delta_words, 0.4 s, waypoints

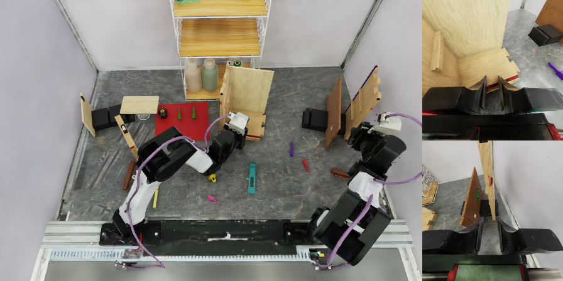R 480 803 494, 21 21 95, 97 6 -23, 35. L 99 919 575, 52 19 83, 85 -2 -52, 26. Camera 955, -2 87 50, 100 3 0

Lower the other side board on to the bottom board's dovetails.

R right 5 down 1 near 1 tipaway 2 cw 1 tipright 3 open 1 L left 4 down 10 near 2 tipnear 2 tipleft 1 open 1
